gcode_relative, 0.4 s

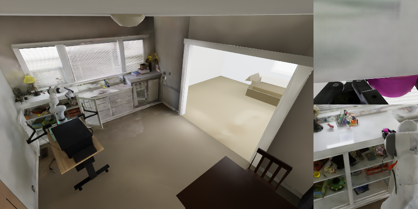R 634 -352 412, 100 -3 2, 3 100 0, 54. Camera -2837 270 1842, 61 -60 -51, -70 -71 0

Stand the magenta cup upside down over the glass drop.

G91 G1 X-0.2 Y-0.3 Z-1.1 A-0.1 B0.0 C0.0 S80.1
